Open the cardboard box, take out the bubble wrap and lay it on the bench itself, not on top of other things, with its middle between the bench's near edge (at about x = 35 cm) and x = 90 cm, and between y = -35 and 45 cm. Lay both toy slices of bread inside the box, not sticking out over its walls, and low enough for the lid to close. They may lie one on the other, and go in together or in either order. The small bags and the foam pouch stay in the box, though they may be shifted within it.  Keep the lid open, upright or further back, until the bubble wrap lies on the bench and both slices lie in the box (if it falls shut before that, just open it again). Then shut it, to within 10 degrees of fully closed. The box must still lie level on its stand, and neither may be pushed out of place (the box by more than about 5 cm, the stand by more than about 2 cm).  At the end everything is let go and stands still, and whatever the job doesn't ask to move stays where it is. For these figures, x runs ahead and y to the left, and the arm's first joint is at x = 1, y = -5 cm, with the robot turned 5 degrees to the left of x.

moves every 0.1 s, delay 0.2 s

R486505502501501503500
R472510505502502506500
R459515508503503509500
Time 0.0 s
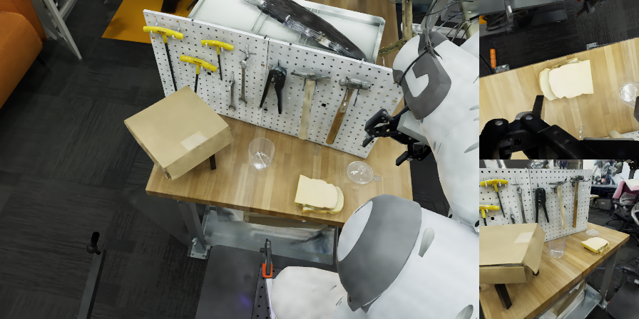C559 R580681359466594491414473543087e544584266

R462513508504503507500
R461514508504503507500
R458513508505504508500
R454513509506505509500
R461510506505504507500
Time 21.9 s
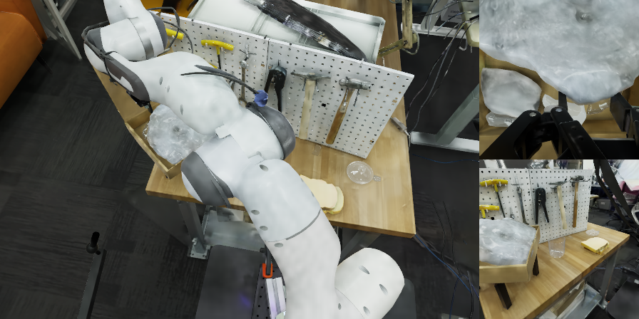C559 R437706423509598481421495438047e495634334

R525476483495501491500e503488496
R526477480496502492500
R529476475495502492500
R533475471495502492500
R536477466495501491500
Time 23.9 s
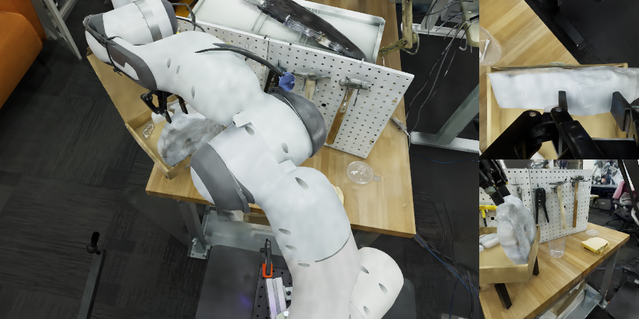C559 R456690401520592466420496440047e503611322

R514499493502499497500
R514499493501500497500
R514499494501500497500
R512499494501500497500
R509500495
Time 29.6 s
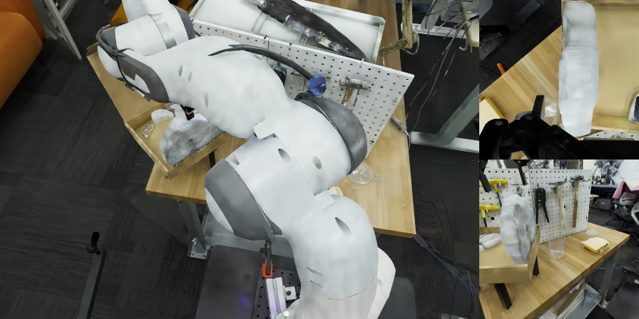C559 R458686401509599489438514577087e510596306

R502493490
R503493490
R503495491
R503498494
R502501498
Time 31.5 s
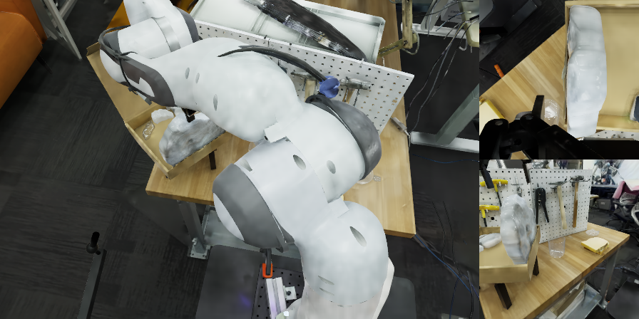C559 R459684399507599491438511578087e512594303

hold
R501499499
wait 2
R502512497
R502521495499501500500
R503528495
R502530495
R501527495499501502500
R500522495
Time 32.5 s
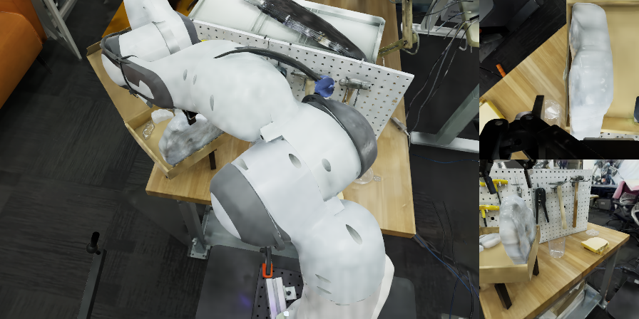C559 R460688399508599490439513578087e512595304

R498517495
R497514495500501503500
R497513495500501503500
R497513495500501504500
R496514495500501504500
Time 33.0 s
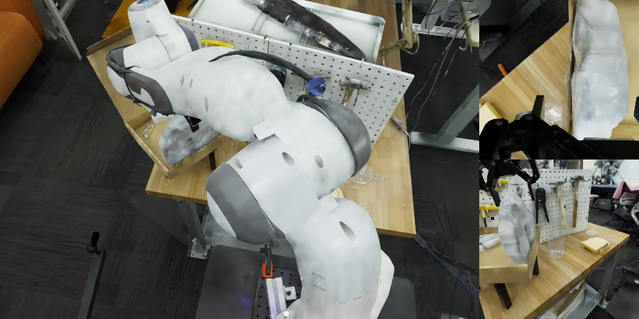C559 R461695398510599490439514578087e510596304

R496512494500501504500
R495510494500501504460
R495507495500501504460
R494505495500501504460
R494504495499501504460
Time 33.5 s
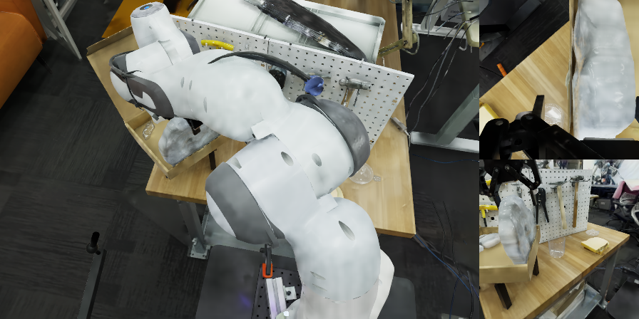C559 R462698398510599490439514578079e510596305

R494504495499501504460
R495503495499501503460
R497503494499501502462
R499503494499500502469
R499502494499500501469
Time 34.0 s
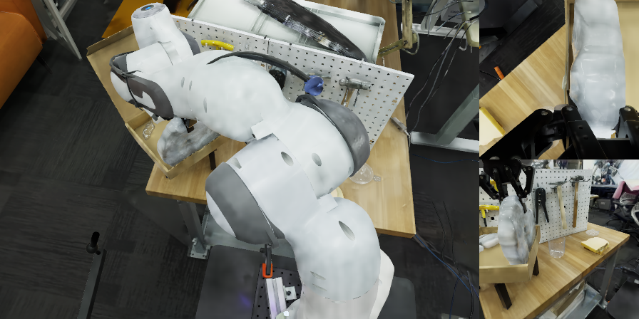C559 R460698398508599490439512579031e510596305

R499502495499500501469
R499502495
R499502495
R499502495
R500502495
R500502496
R500502496
R500502496
R500502496
R500502496
R500502496
R500502496
R500502496
R500482496
R501462496
R502444496
R504430498
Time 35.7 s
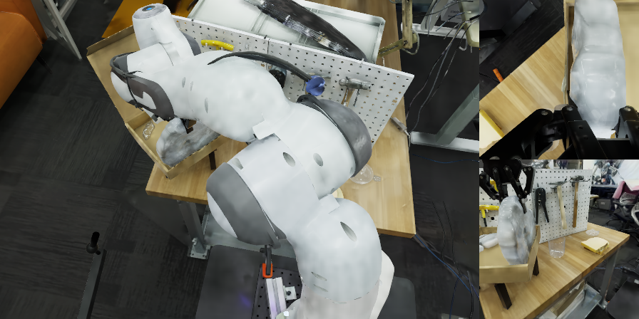C559 R460698398507599490439512579030e511595304

R519437497499498497490
R535452496498495494490
R541470497499495493490
R548482498499492491490
R553490496498491490490
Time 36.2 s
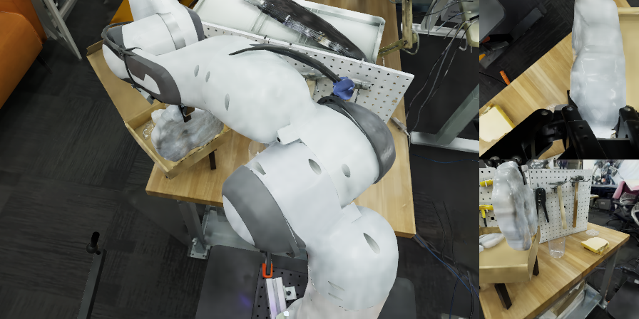C559 R462680394505599488438513578030e516592300

R558492492497490490490
R549492493498492492490
R550490492498491492490
R553489491498491492490
R558489490498490491490
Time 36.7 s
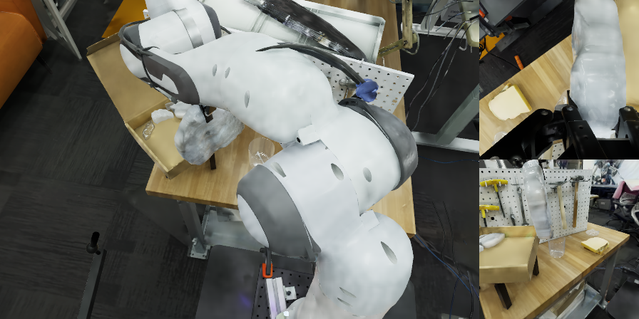C559 R476679392514598485434520572030e521590298

R548490492499492492490
R549491491498491493490
R552493491498491492490
R557494490498490491490
R548493493498492493490
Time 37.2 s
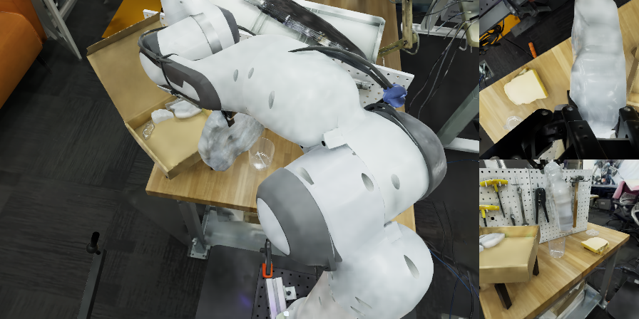C559 R490680388521596483430527566030e526587294

R548495492498492493490
R550497492498491493490
R555499491498491492490
R545497493499492493490
R545499493499492494490
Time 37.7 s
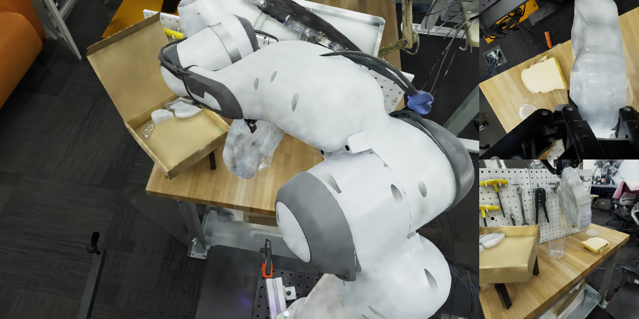C559 R505683383529594481427535559030e531586291

R547501494500492494490
R552505494500491493490
R543502497500492495490
R543505496500492495490
R544506497500492495490
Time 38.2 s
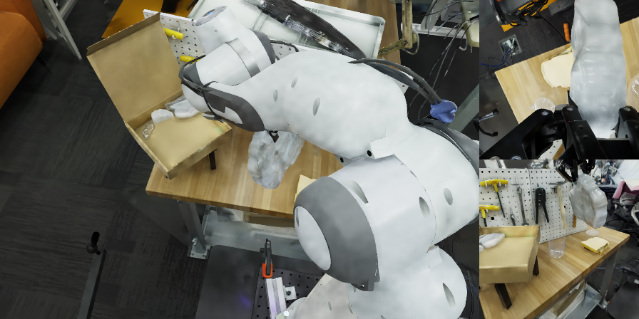C559 R518687378537591480426542552030e536585288

R549509496500491494490
R542506498500492495490
R542506497500492495490
R544507496500492495490
R549509496500491494490
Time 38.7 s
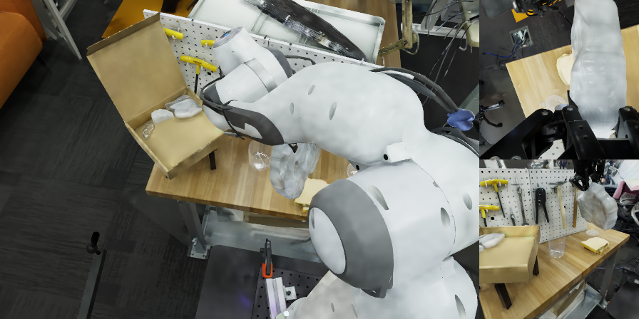C559 R531693374543588479425547546030e540584285

R541505498501492496490
R542506497500492496490
R544506497500491495490
R549509496500491495490
R541506498500492496490
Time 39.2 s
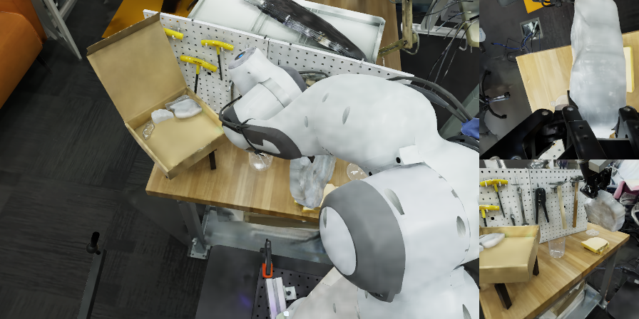C559 R543700370549585480425552540030e542584283

R541506497500492496490
R543506497500492495490
R548509497499491494490
R541505499500492496490
R542506498499492496490
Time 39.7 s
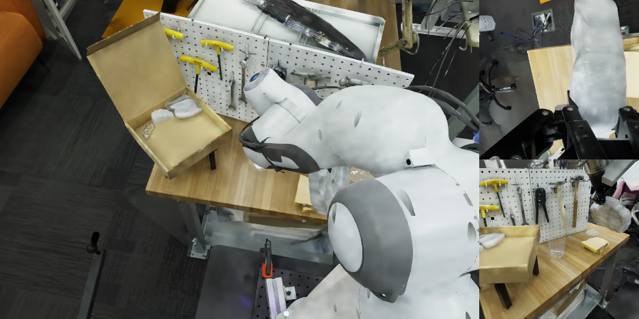C559 R556707365554582482425557533030e545584282

R544507498499492495490e505500494
R548509497499491494490
R541506500500492495490
R541507499499492495490
R543508500499492494490
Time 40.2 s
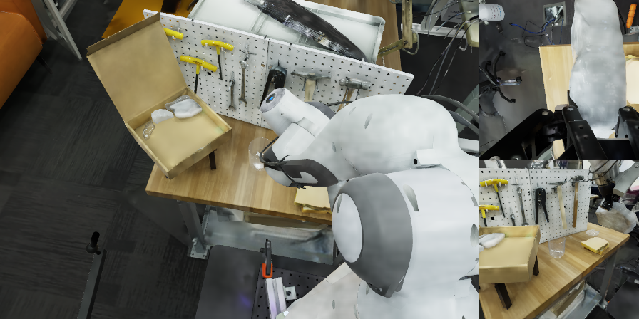C559 R569714360559579483426561527030e546584282

R549511499498491493490
R543509501498493494490
R544511501498493493490
R547512501498493492490
R552515500498492491490
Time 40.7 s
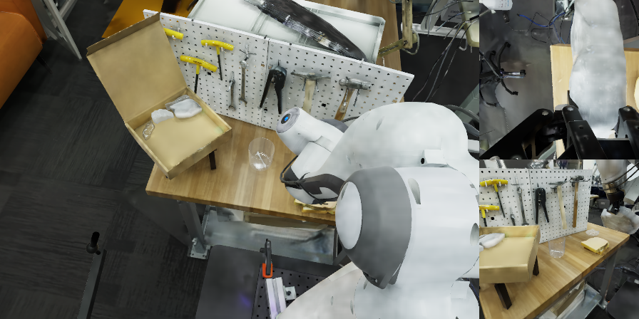C559 R580720356563576486426564520030e547584282

R545511501499494493490
R545513501499495493490
R547513502499494492490
R552516501499493491490
R551520500499494492490
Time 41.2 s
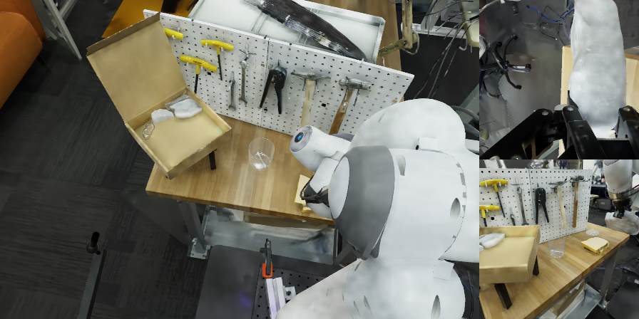C559 R592727352567573489428568512030e546585288

R547521501499496493490
R542519504499496493490
R535511510499497493490
R532508514500497494490
R530506516501497494490
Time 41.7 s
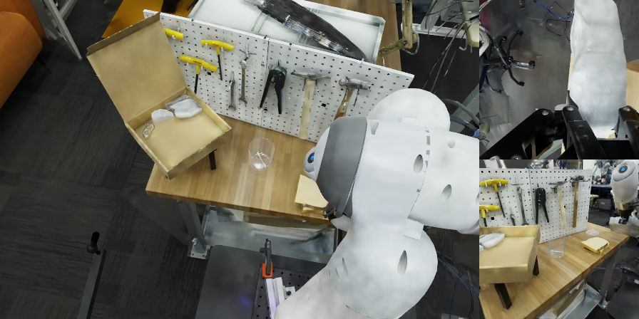C559 R603736347570571490430571508030e544588299

R529505516501497495490
R528504515501498495490
R527503515501498495490
R526501515501497495490
R525501515501497495490
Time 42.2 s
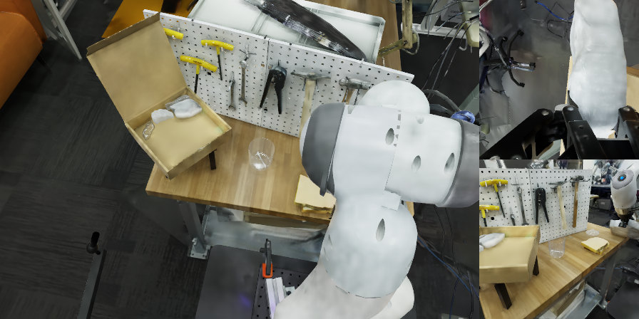C559 R606741347571570490430571507029e541591307

R525501515501497495490
R525500515501497495490
R523499515501497496490
R521498514501497496490
R519498513501497497490
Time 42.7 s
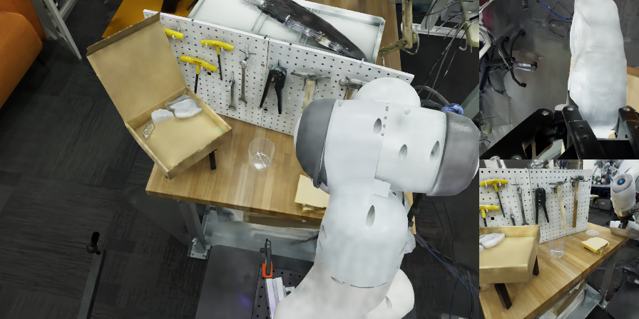C559 R608743347571569490431572507029e540593311

R518497513501497497490
R518497513501497497490
R518497513501497497490
R516497512501498497490
R512497508500499497490
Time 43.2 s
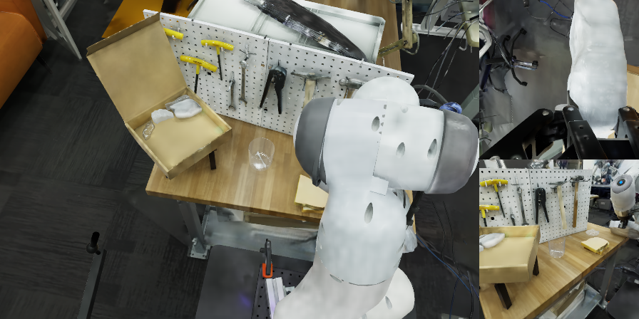C559 R609743348572569491432573507029e540593313

R507498505
R502498502
R500498501e503498496
R498497500
R498497500
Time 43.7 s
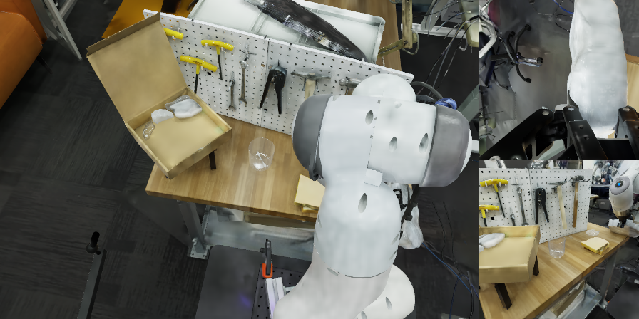C559 R613743350574567491433574506029e540595316

R499497500
R499496499
R500496499
R500496499
R499496500
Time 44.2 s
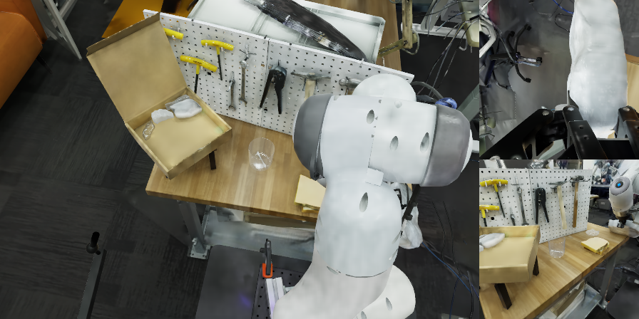C559 R613744351574567491433574506029e541595316

R499496499
R499498499
R499499497
R498500496
R498501496
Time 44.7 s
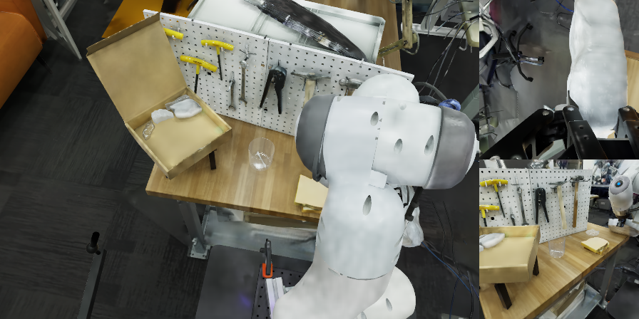C559 R613743351574567492434575507029e541595315

R499501498
hold
hold
hold
R493511501500499502540
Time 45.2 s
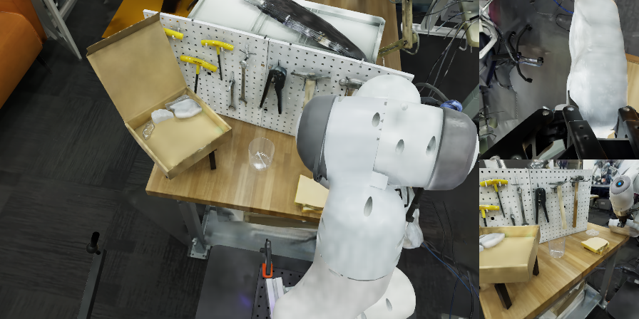C559 R613743350574567492433574506029e541594314

R486523501500499504540
R481534501501500507540
R480544501501501508540
R481549500501501510538
R482551502500501511527
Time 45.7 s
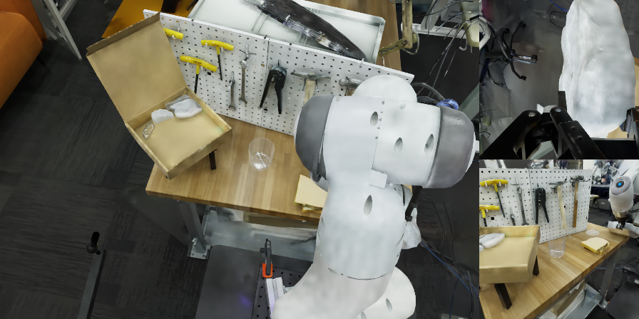C559 R609746351571570493431572506054e541595316

R480540505500501509515
R477528506500502506500
R470500507501502504500
R462476506501503503500
R458460508501502505500
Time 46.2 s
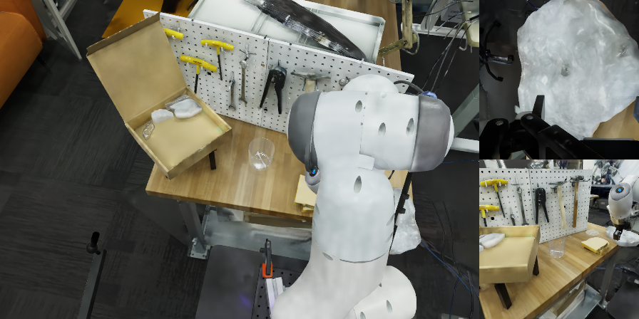C559 R600757351564577494424564505087e540599321

R454448507501501507500
R455453509503501514500
R457462511504502521500
R460472515505502525500
R462479520505502528500
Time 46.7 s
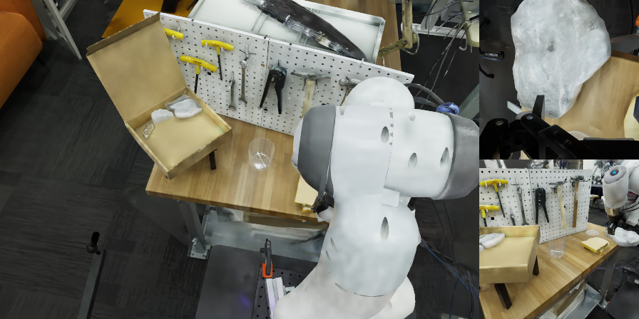C559 R586744357558581495419558507087e540591306

R469486520505502525500
R476491519505502521500
R480494517505502518500
R481496516504502517500
R482496516504502516500
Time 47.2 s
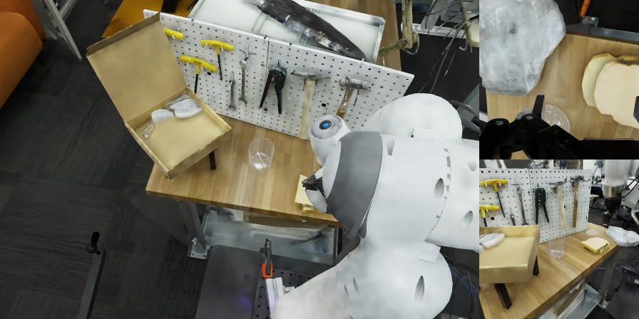C559 R575735364532595500406532510087e546585291

R484495516505502514500
R488496513504502510500
R488496512504502509500
R487497512504502509500
R487497513504501509500
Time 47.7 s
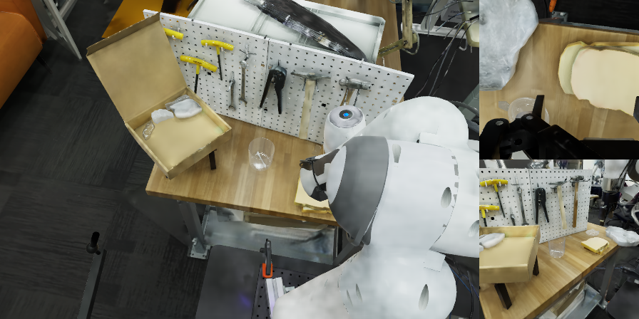C559 R570733368517599502402516511087e546585289

R489498512504501507500
R491498512504502507500
R491497512504502507500
R492497513503502507500
R493497513503502506500
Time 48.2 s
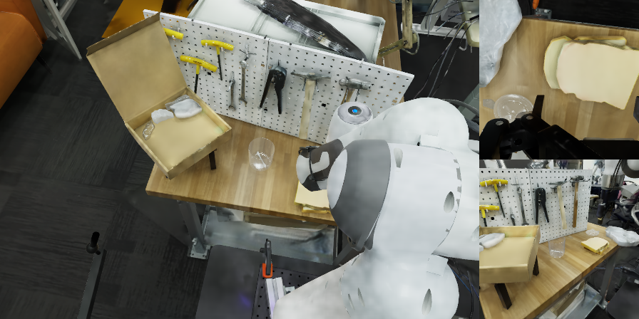C559 R566732370508600504401508511087e546585288

R496498512503502504500
R498498511503502502500
R500499510502502501500
R500499510502503501500
R500499510502503501500
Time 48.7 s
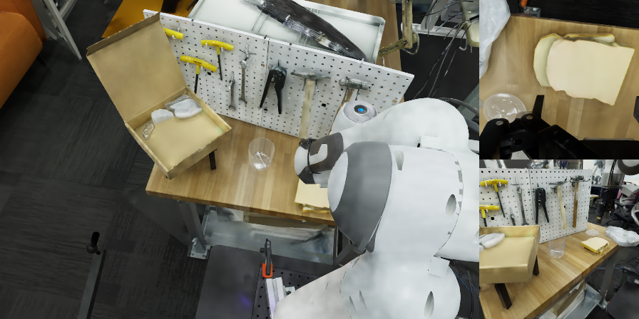C559 R564731371503600505401503510087e546585287

R500499510502503501500
R501499509
R501500507
R502502504
R502503502
R502503501
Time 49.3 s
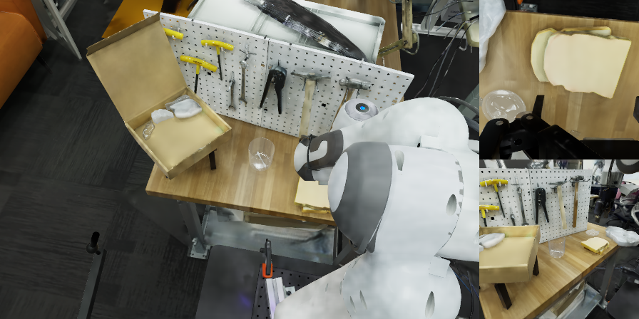C559 R564730373502600507401501513087e546585287

R502503501
R502504500
R502503501
R501503501
R501501501
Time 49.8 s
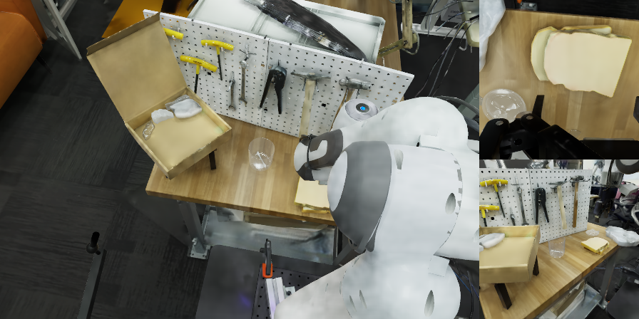C559 R564731374502600507401501513087e546585288

hold
hold
hold
hold
hold
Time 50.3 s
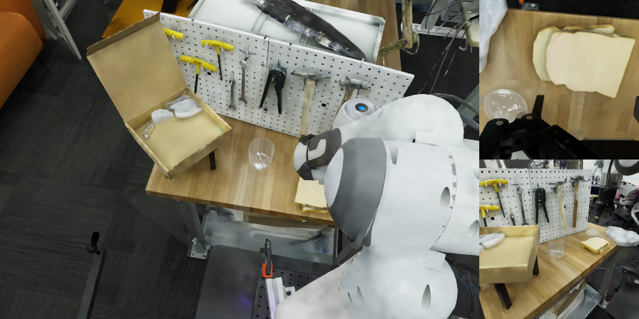C559 R565731374503600507401502513087e546585289

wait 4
R493510491498499501476
R486521482496499501476
R482529476495499501476
R480536472494499501466
R481540471494499500475
R483539472494499500475
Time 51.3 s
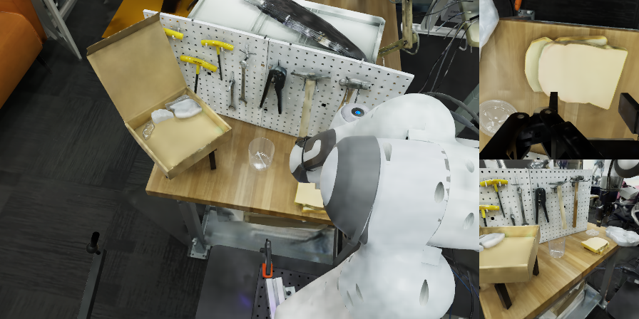C559 R561735370500600504401500512062e544586292

R484539472494499499464
R484539472493499499476
R486535475494499499477
R490539479495499499483
R495542483497499499491
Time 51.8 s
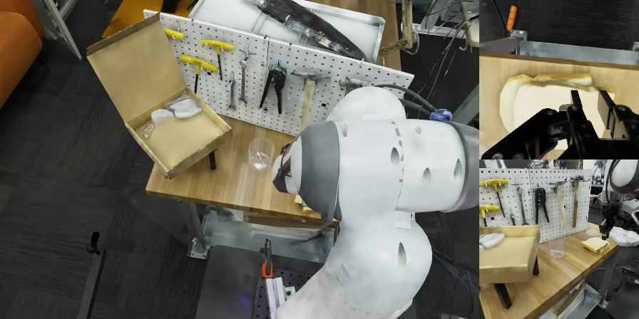C559 R552749361499600496401499512018e538589302

R502543489498499499487
R505543494498500499495
R506537499498500500495
R505530502
R504520507
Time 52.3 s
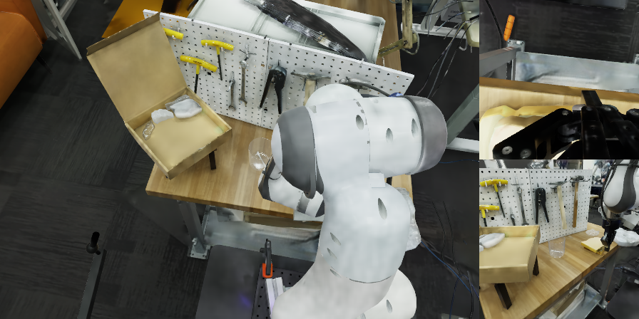C559 R549762355499600493401500510001e534596316

R503512512500501500500
R500506515501504500500
R497503517501506500500
R495502517500509500500
R492502517499512500500
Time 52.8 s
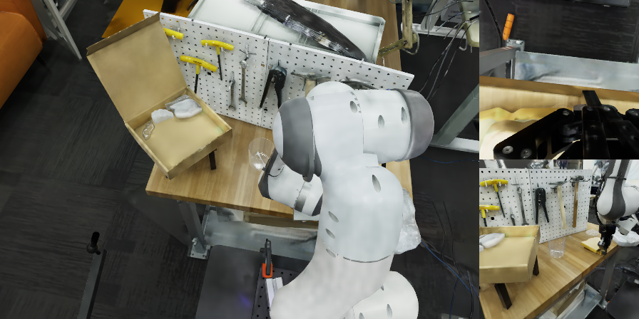C559 R550768359499600492401500511000e535601324

R491502517498513501500
R491503518498514501500
R492503517498513500500e485507506
R494503516498513500500e485507506
R495488507498509500514
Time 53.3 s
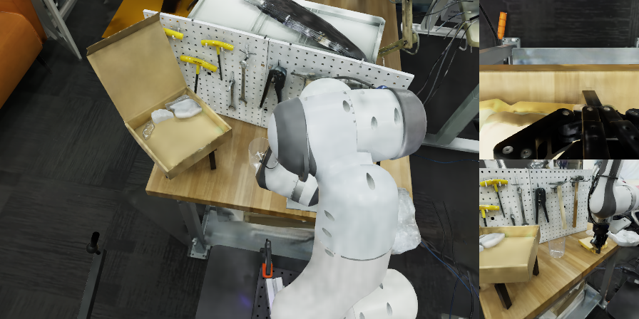C559 R547768366498600494403499523000e533602324

R496472498498506500506
R502455499499504500519
R507440503500503500508
R514442508502502501531
R520450510503501501520
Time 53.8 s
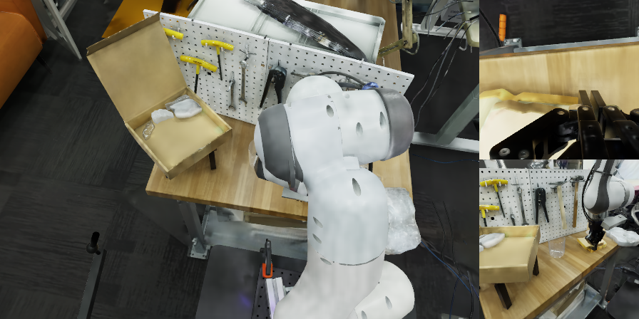C559 R547762372499600494405501530012e529600322

R524461512503501501518
R528470514502501500523
R527475516502500499517
R525479517501500499517
R519483512500500500509
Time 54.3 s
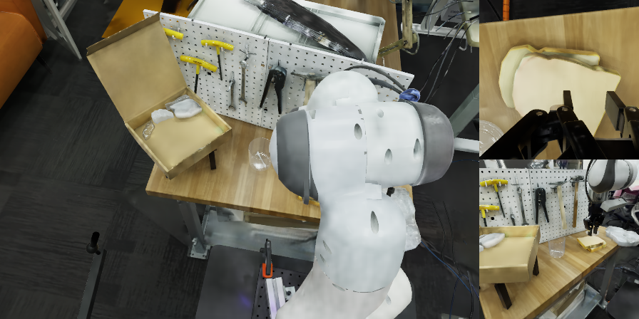C559 R556746380500600500405500531042e533593311

R517485509500499500510
R516486507500499500510
R515487505500498500510
R514488503
R513489502
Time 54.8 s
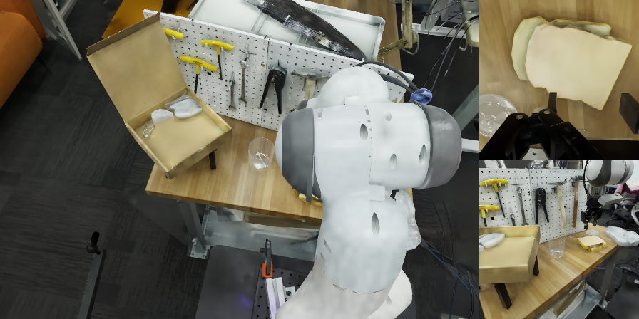C559 R562742387501600504405500531065e534592310

R511490500
R510491500499499500505
R510491499499499500505
R511491500
R511491499
